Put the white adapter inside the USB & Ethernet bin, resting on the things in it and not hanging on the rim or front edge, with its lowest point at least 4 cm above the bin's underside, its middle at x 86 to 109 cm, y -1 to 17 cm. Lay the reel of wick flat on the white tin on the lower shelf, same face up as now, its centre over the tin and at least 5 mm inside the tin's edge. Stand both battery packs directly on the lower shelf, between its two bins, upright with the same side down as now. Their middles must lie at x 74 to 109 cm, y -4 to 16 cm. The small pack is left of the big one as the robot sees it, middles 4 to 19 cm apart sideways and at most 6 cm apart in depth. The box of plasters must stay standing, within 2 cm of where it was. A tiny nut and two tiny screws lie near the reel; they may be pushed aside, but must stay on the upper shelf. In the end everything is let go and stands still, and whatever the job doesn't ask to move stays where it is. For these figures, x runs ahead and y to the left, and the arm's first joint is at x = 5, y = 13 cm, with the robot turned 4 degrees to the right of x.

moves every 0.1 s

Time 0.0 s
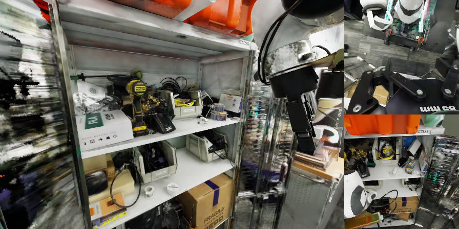C513 R576537320525594477428502430088e631469242

R498500511503500502460
R495500523506501505460
R492499537509502507460
R493499546511502509467
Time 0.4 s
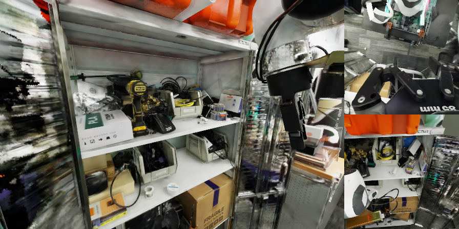C513 R574537325520596482427502431060e631469243

R494499548511502508477
R494498550511502508487
R493497552511501508500
R493497553512501509500
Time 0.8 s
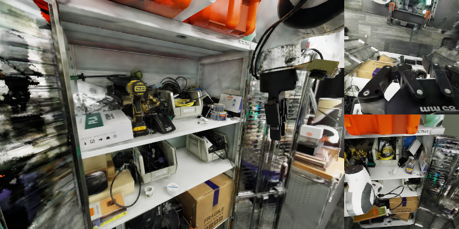C513 R571538339510599493425503434042e630469244

R493496555512501509500
R493496555512501509500
R493496555512501508500
R493496555513501508500
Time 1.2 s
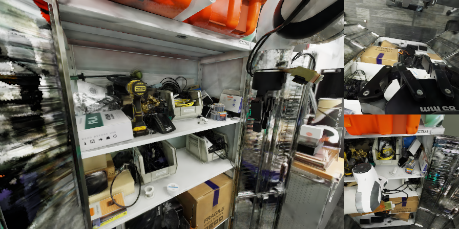C513 R568537352500600503423502436042e629468247

R492496555513500508500
R493496554513500508500
R493496554512501509500
R493497554512501509500
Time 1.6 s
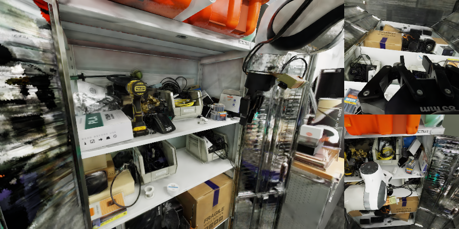C513 R565536369490598518421504438042e628467251

R492497554512501509500
R491498553512501510500
R490498552512501510500
R490498552512501510500
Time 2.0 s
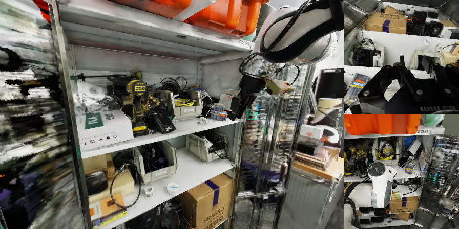C513 R562536384481593531419504441042e625466257

R490498552512501510500
R490498553512501510500
R490497553512500510500
R490497553512500510500
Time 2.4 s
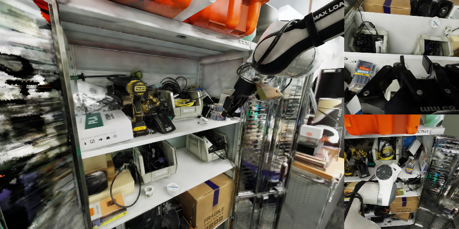C513 R559536399473586543418503443042e623465263

R489496553512500510500
R487496550511500509500
R488497539508500506500
R489497535507500505500
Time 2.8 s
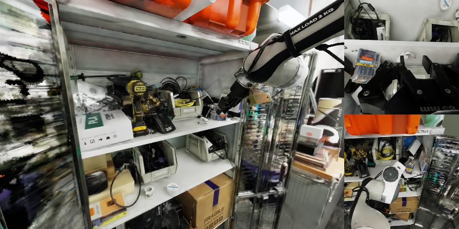C513 R557536411467579552417501445042e619465271

R490495531507500505500
R491495528507499505500
R493495525506499504500
R494496521505499503500
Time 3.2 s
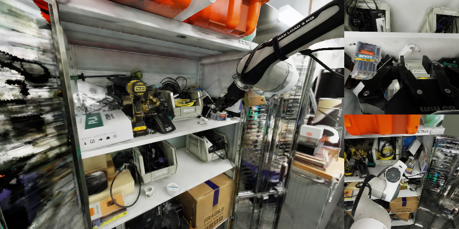C513 R555536417464575556416500445042e617465275

R494496519505499502500
R495496514504499501500
R495496513503499501500
R496496513503499502500
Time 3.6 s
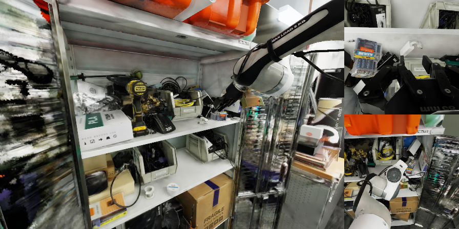C513 R555535421462572558416500446042e615466278

R496496515504499502500
R496496515504500502500
R496497512503500501500
R496497509
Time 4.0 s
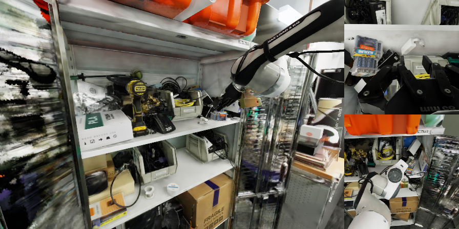C513 R554535423461571559416499446042e614466280

R497497507
R498496506
R498496505
R498497504
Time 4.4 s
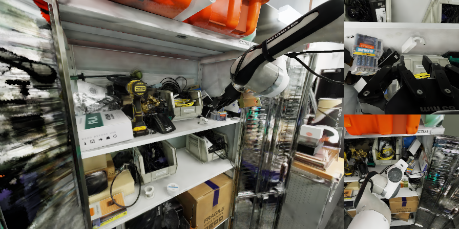C513 R554535424461570560416499446042e614466280

R499498503
hold
hold
hold
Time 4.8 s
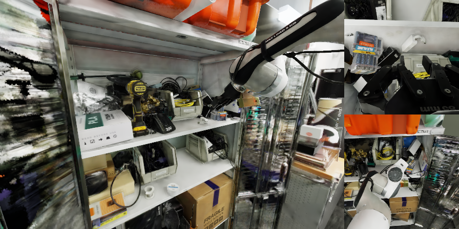C513 R553534425461570560416500446042e614466281

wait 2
R498505503500503500500
R495510507501506500500
R491518513501512500500
R486526518500516500500
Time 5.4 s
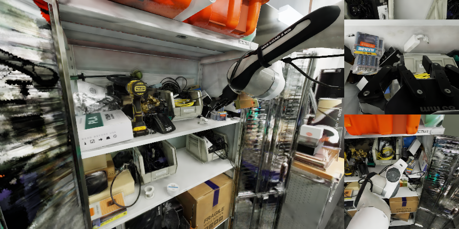C513 R552536428465569564413501451042e612467283

R484529519500518501500
R489524516500514501500
R492521518500514502500
R497514516500512502500
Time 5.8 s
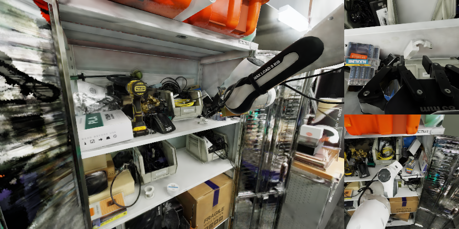C513 R547544432474569568407501463042e607469290

R498513516500511501500
R496513514500509501500
R495511512500506501500
R495510511500504501500
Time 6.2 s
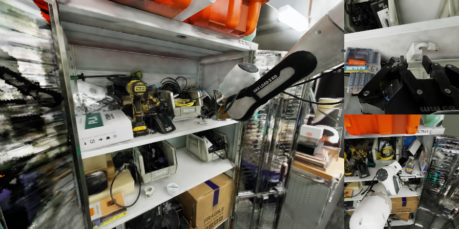C513 R546548435478568570405501470042e604471294

R497509510500503501500
R498508508
R498508507
R499507506
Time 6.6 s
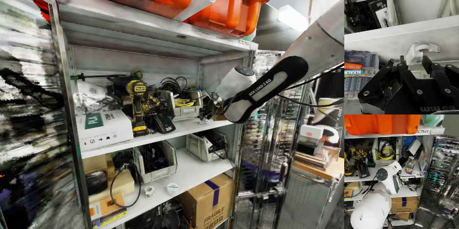C513 R545550437479568570404500471042e602472296

R499507505
R499507506
R499505504
R500504503
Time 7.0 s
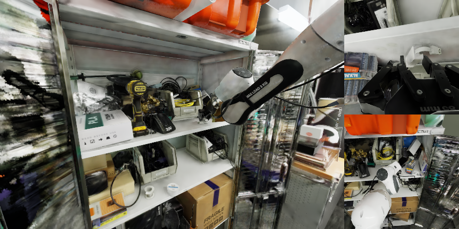C513 R544552439479568570404500471042e601473298

R501502502
R502502501
R502501500
R502501500
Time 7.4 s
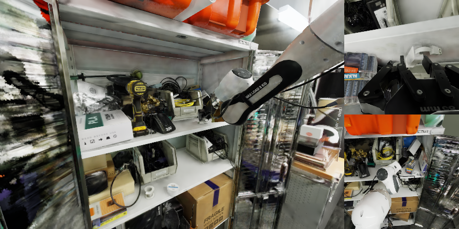C513 R544552439479568570404500471042e601473298

R502501500
R502501500
hold
hold
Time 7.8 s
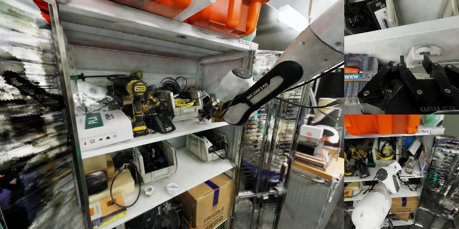C513 R544552439479568570404500472042e601473298

hold
hold
R501501500500500500460
R501500500500500500460
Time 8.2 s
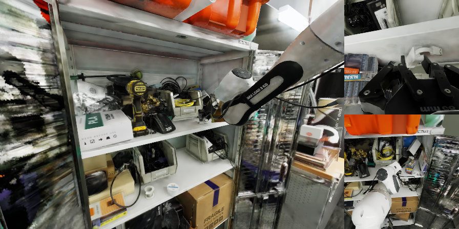C513 R544552439479568570404500472034e601473298

R501500500500500500462
R501500500500500500472
R501500500500500500481
R501500500500500500485
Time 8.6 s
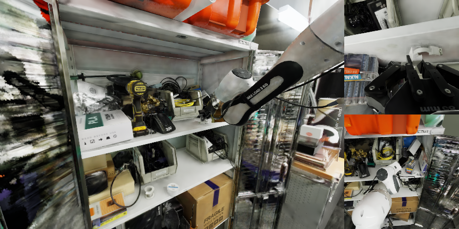C513 R545552439479568570404500472016e601473298

R500500500500500500485
R500500500500500500485
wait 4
R500496498
R500492497
R500486495
R500479492
R501478491
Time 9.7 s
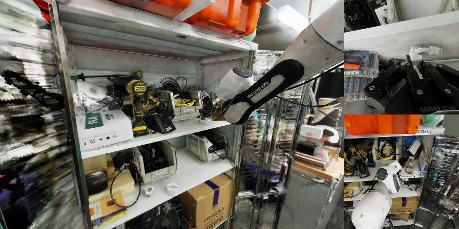C513 R544550439479567571404500472016e601473298

R501480490
R501486490
R500492491
R500496492
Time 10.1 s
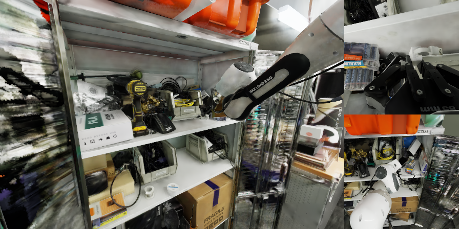C513 R545545439479567571404499473016e603472296

R500499493
R500499493
R500499493
R500498493
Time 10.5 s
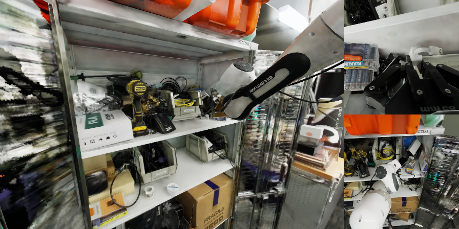C513 R545545438480568571404499473016e603471295

R501498494
R501499496
R501501497
R500501498
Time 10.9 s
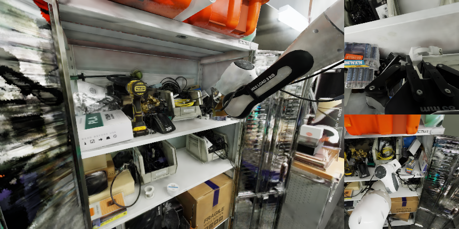C513 R545545437480568570404499473016e604471294

hold
hold
hold
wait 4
R499489498502500500490
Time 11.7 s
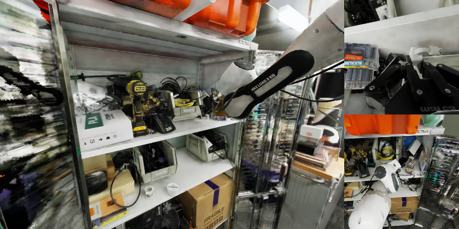C513 R545545437480568570404500472016e604471294

R498478495504500501490
R496459491507499502490
R495445488509499504490
R485439495510499504490
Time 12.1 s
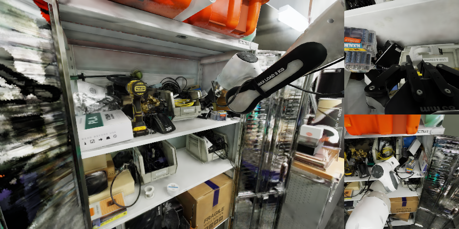C513 R542533435477563574405501470016e606469290

R476438503510499504490
R469457517507500503490
R464476530504501502490
R461491539502502501490
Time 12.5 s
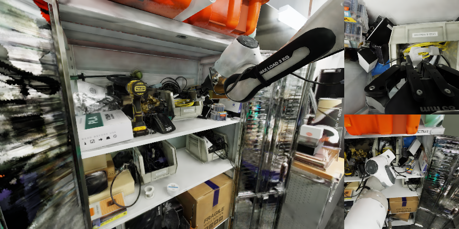C513 R535519436474557578405501468016e607469289

R467500536
R466504540
R465504543
R463502545
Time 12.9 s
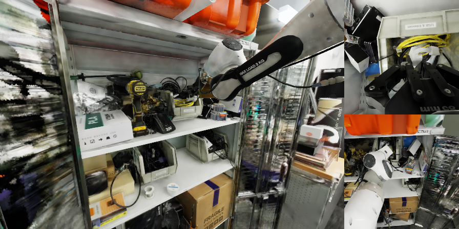C513 R527519444475557578405500469016e599473296

R464505545
R467508543
R476509537
R482512533
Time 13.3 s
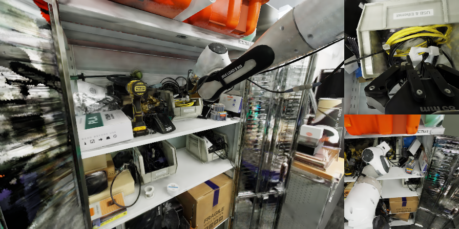C513 R518520451475557578405501469016e593478303

R486513528
R490511523
R492512519
R493512516
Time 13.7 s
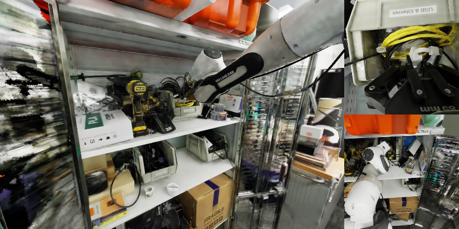C513 R516523455475557579405501469016e590481307

R494512515
R494512514
R495510513
R495510513
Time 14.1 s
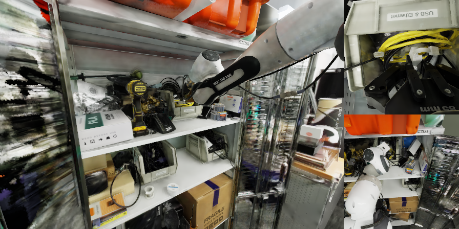C513 R515526456476557578405502469016e589482308

R495511513
R496510513
R496508513501501503490
R497506512501501503490
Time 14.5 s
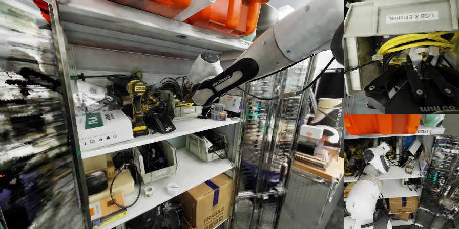C513 R514527456476557578405502469016e588483309

R497506511501501503490
R497506511501501503490
R497506511501501503490
R498506510
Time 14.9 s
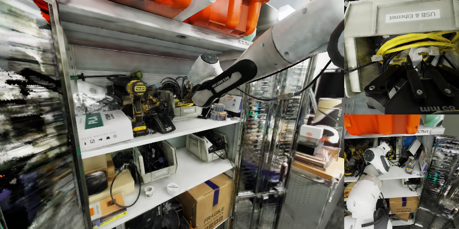C513 R514527458476557579405501470016e588484310

R498505507
R498503504
R498499501
R499498499
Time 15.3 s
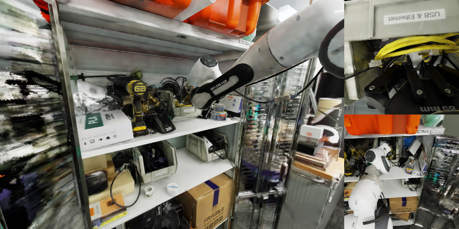C513 R514529460475556579405500470016e587486312

R500498498
R501498498
R501498498
R501498498
R501498498
R501499498
R501499498
R501499498
R501499498
R501500498
R501500498
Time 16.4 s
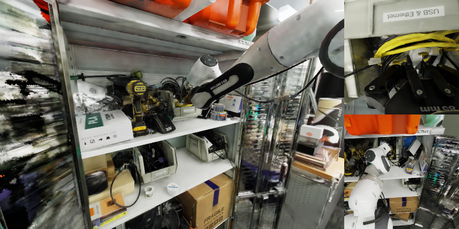C513 R513528460475556579405500470016e587486311

R501501498
R501502498
R501502498
R501502498
R501502498
R501501498
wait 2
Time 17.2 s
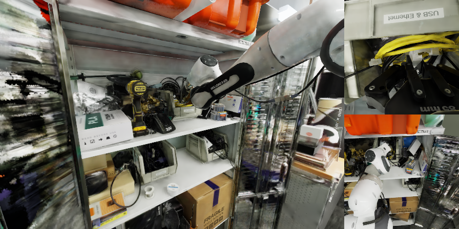C513 R514529459475556579405500470016e587485311

hold
hold
hold
hold
R500500500500499500522
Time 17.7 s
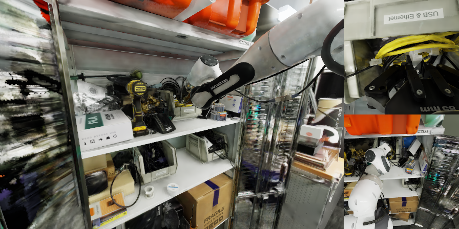C513 R514528459475556579405500470016e587485311

R500500500500499500522
R500500501500499500522
R500500501500500500512
hold
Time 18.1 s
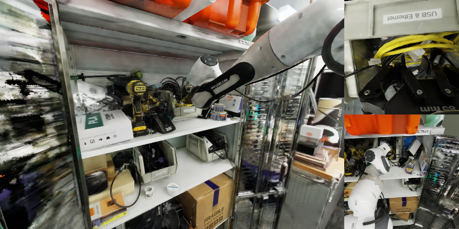C513 R513528459475556579405500470038e587485311

hold
hold
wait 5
R503493495
R507485489
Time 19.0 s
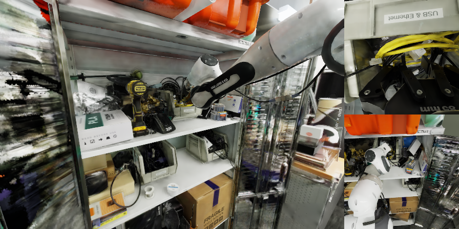C513 R514528459475556579405500470038e587485311

R512476481
R517470474
R525472468
R532476465
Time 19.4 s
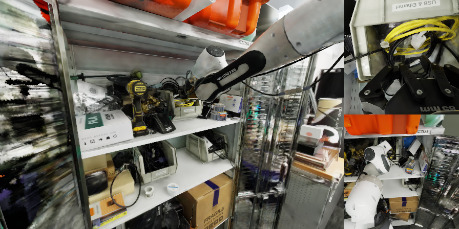C513 R517520456474555579405499470038e591481307

R527486470
R532492472
R537496473
R542496474
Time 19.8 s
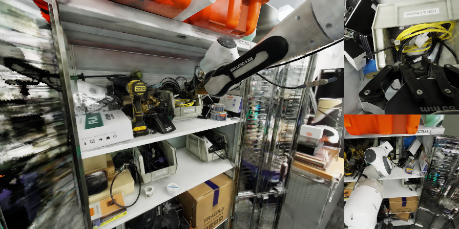C513 R525516448474557578405499470038e597474299

R548497478498503498540
R551498482496505497540
R551501485495507497540
R551505492492510496532
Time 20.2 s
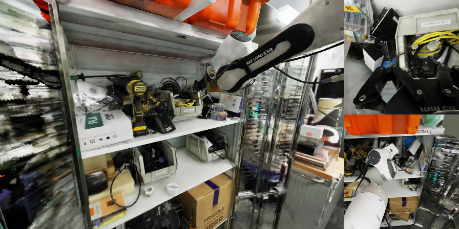C513 R541516443480561576403499475064e605470292

R551508498490512496523
R541507502492511497514
R539508506491513497505
R536508509491514498500
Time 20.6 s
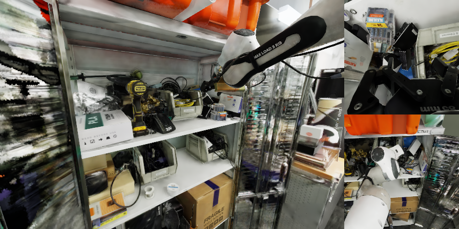C513 R552519442490569572401502484082e607469290

R532505512492513499500
R528503514493512499500
R524502516494511499500
R520503516495510499500
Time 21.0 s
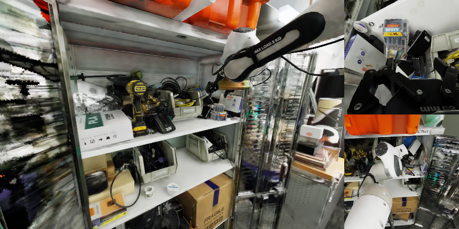C513 R562522442500577564400504495082e607469291

R517502517497509499500
R514501516498508499500
R512500515499507500500
R510500515499507500500
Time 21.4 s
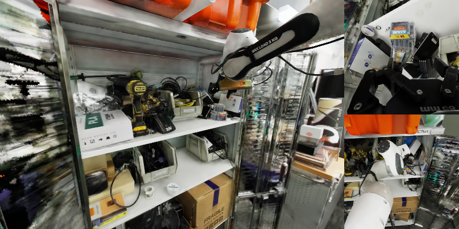C513 R566523443504579561400505499082e606470293

R511499514499507500500
R511499514499507500500
R510499514500507500500
R507498514501506500500
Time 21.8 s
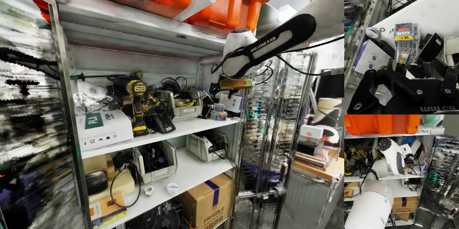C513 R569524444506581558400506502082e606470294

R504498513501505500500
R503497512501504501500
R503497512502504501500
R503496511502504501500
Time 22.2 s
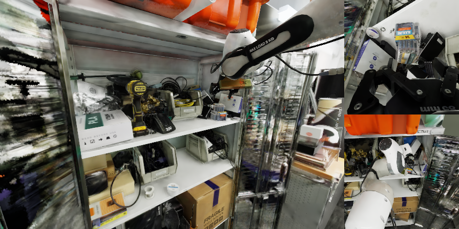C513 R569524445507581558400506503082e605471295

R502497510502503500500
R501498507
R500499504
hold
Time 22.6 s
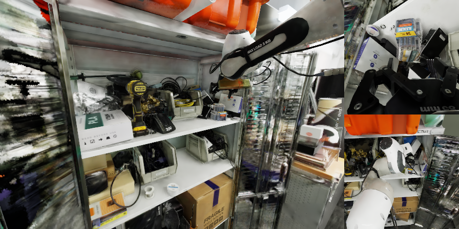C513 R570523447508580559400505506082e605472296

hold
hold
hold
hold
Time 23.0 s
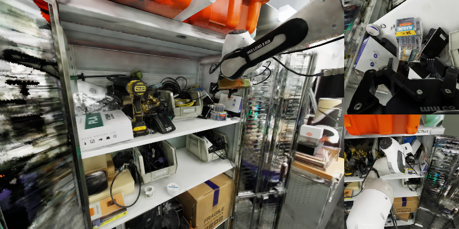C513 R570523447508580559400506506082e604472297

hold
hold
hold
hold
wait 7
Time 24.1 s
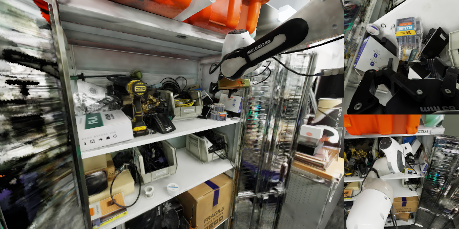C513 R570523447508580559400506506082e604472296

hold
hold
hold
hold
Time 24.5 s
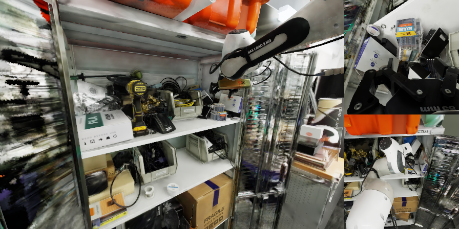C513 R570523446508580559400506506082e605471296

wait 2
R500505505
R501511509
R502519515
R502524521
R502521521501500501500
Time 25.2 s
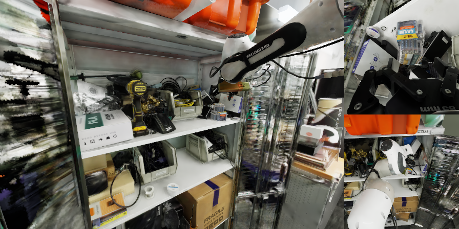C513 R570527448509580559400507506082e604472297

R501520522
R501518521
R501514518
R501512518
